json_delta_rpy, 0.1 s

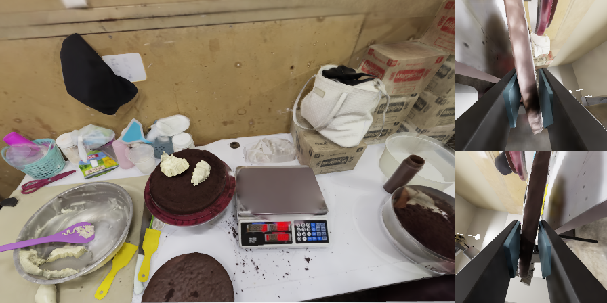R 163 14 48, 51 85 9, 15 1 -99, 18. L 145 214 46, 70 -70 9, -15 -2 99, 18. Base. Camera 73 3 792, 72 0 -70, 0 -100 -1

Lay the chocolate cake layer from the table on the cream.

{"right": {"position": {"x": 1.4, "y": -0.1, "z": 5.6}, "rotation": {"roll": 0.0, "pitch": -0.2, "yaw": 0.1}, "grip": 0.20}, "left": {"position": {"x": 0.7, "y": 0.1, "z": 5.5}, "rotation": {"roll": 0.2, "pitch": -0.2, "yaw": 0.0}, "grip": 0.20}}
